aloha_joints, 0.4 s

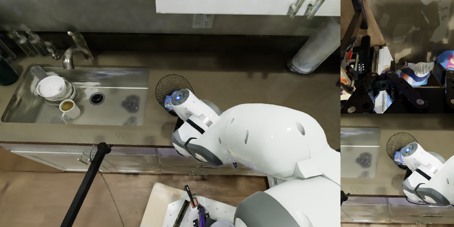R joints 45 3 -13 -146 -32 131 149, 374 140 22, 5 -45 -89, 100 0 6, 65. Camera 41 236 813, 45 14 -88, 29 -96 0
[0.788, 0.045, -0.223, -2.543, -0.561, 2.285, 2.605, 0.74]

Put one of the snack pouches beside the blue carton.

[0.780, 0.023, -0.233, -2.573, -0.601, 2.318, 2.602, 0.65]
